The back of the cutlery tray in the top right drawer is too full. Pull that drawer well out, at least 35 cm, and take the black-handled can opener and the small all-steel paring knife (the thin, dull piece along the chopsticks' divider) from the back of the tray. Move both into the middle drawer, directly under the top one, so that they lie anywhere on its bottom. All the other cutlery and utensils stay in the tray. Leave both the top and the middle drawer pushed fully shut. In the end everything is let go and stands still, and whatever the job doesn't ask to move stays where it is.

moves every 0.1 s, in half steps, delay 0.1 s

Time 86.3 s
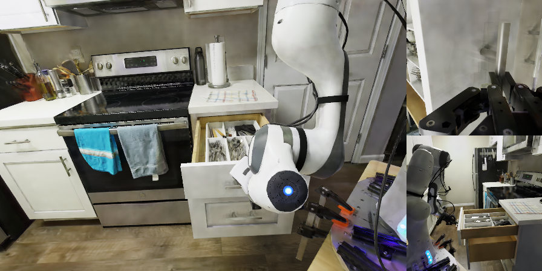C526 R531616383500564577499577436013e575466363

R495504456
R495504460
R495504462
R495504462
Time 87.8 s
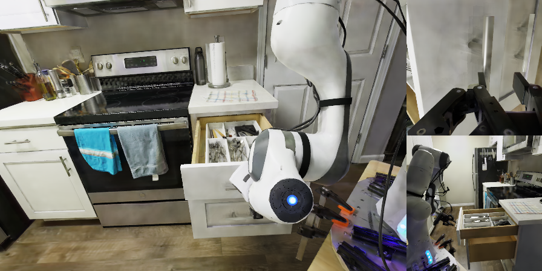C526 R530616376499565576500576435039e573467362

R507496510
R505496512
R503498508
R502498506
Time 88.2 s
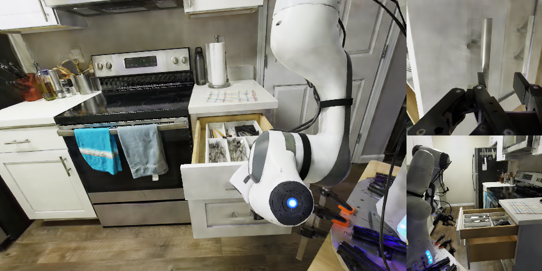C526 R530616376500564577500577436040e572468362

R502500506
R502500504
R501486490
R502470474
R501436466496506506500
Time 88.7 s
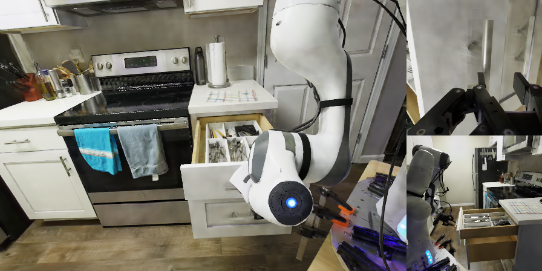C526 R531616376501564577500577436040e573467361

R499404466495508510500
R503360484489512519500
R510330499484516523500
R520322533484518527500
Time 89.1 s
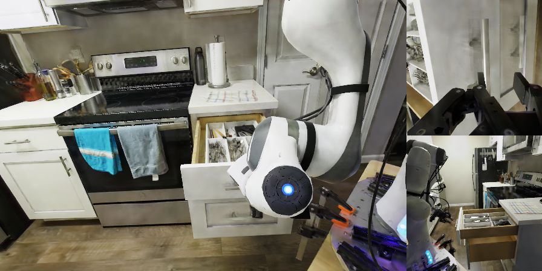C526 R530607370505569572490572432040e581460355

R527324560488518531500
R532350602493518535516
R536378630493520537516
R544424657491520537513
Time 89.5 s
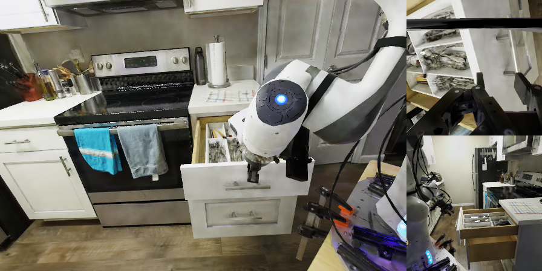C526 R531583379504578563467561428051e607448335

R549462673484522533500
R548492679482522529500
R544508681480522528500
R535516678478520528500
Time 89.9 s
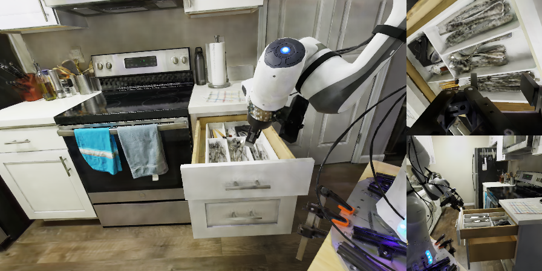C526 R537578403500581558449550430056e615447331

R525520675478520528500
R517522677478520530500
R511524680476520528500
R510526682476520530500
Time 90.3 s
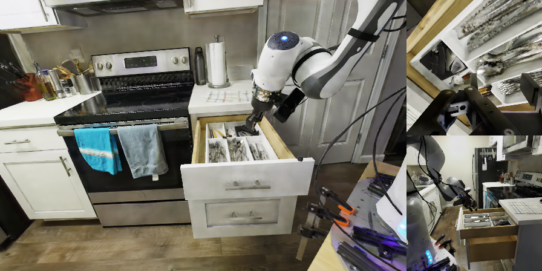C526 R545578433495587550430532436056e612447347

R510526684476520530500
R508526684478518530500
R506526686480518530500
R501536672484514527500
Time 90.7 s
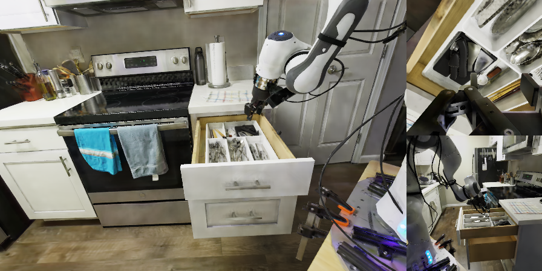C526 R550580460489591540417514446056e611451366

R494546661486512523500
R484562634491506519500
R477572616493502515500
R473576590497498510500
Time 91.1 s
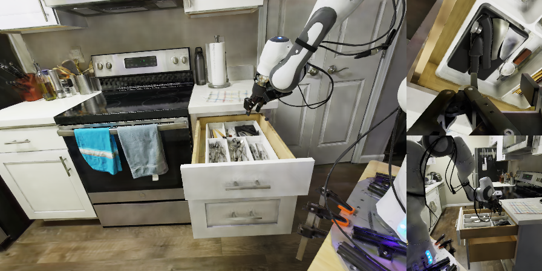C526 R553586479484592536412504452056e612458381

R470576576499496508500
R474562558500494504500
R480548548504492502500e478546548
R480528534506492500500e478530528
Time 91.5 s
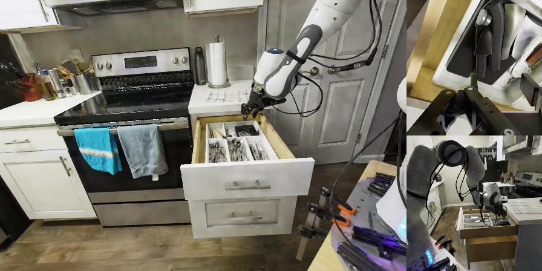C526 R551597489481592533411499454056e612467394

R482512521506492500500
R483500511504492500500
R487494509504494500500
R490494507504494500500
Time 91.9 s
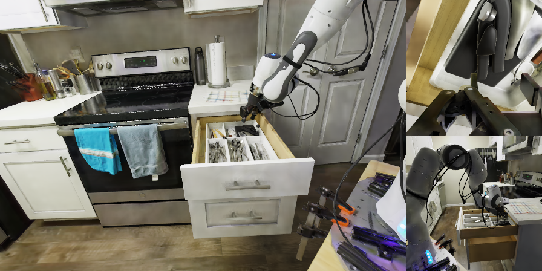C526 R550599491481592534412499453056e611470396

R490496505504494500500
R492498503504494500500
R494500502
hold
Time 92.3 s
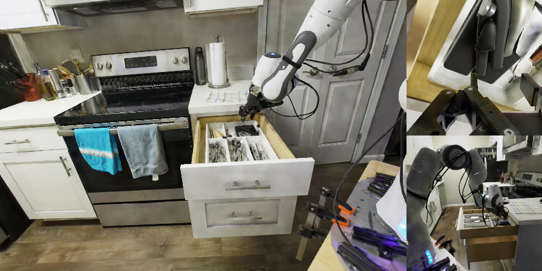C526 R549599492480592535413500451056e610470396

hold
hold
hold
hold
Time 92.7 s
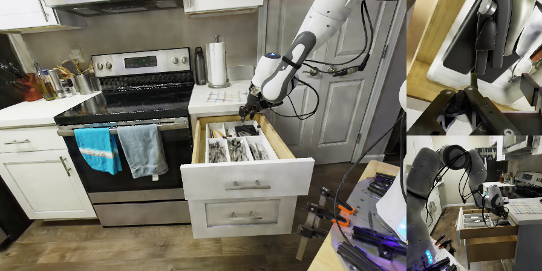C526 R549599492480591535413500451056e610470397

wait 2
R495510514
R490520531500502500500
R487538537
R485554539
R486564531
R488566525
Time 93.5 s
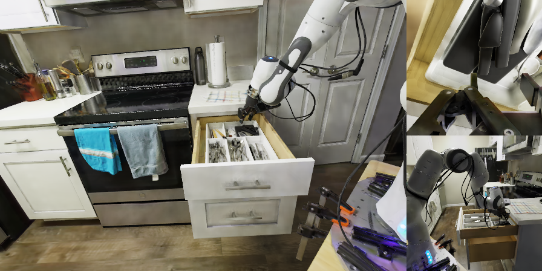C526 R548603496480591535413500451056e608474400

R489554519
R493542517
R493532515
R495526512
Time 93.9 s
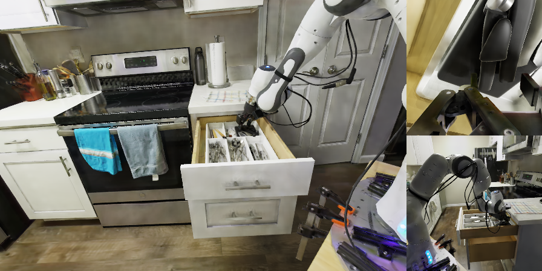C526 R547612498480592535413500451056e606481404

R497522508
R498522506
R500520502
R500520500
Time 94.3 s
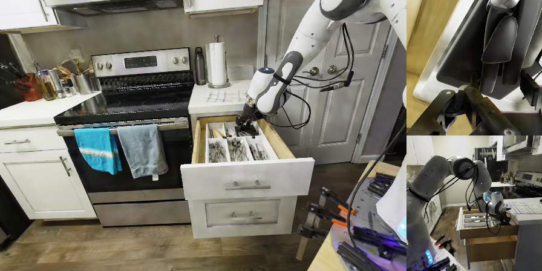C526 R546613499480591536413500450056e605483405

R502520498
R502520496
R502520496
R502520496
R502520496
R502520496
R502512496
R502504496
R502500496
R502496496
R502496496496504500460
R502496496496504500460
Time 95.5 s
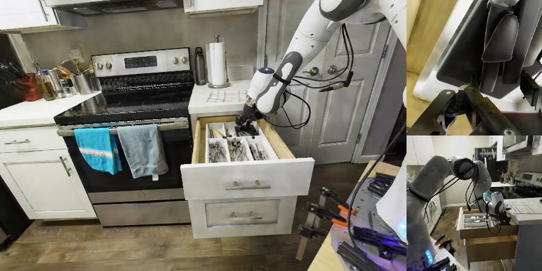C526 R546613500480591536413501450053e604483405

R502498494496504500460
R503500492496504500460
R503500492496504500460
R503500492496504500460
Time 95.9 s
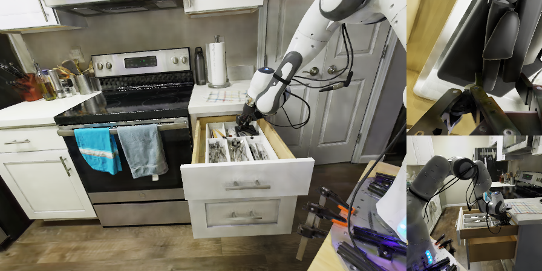C526 R546613500480591536413500451045e605483406

R503500492
R504500494
R504500494
R504500494
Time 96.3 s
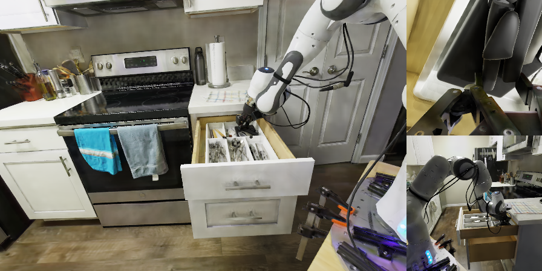C526 R546613500480591535412499452045e605483406

R503480492
R501460488
R504430468500502498490
R506400449502506500490
